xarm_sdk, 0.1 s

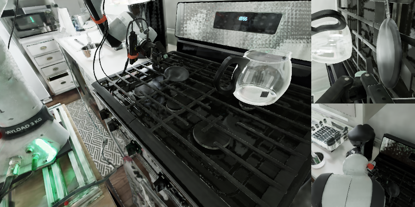R 542 1 75, 4 -94 -33, -2 33 -95, 39. Camera 125 -504 361, 43 67 -61, 79 -61 -12
arm.set_servo_cartesian([542.1, 0.6, 74.6, -109.0, -0.4, -177.6])
arm.set_gripper_position(381)

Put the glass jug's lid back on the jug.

arm.set_servo_cartesian([542.9, -1.1, 69.6, -108.9, -0.4, -177.7])
arm.set_gripper_position(549)
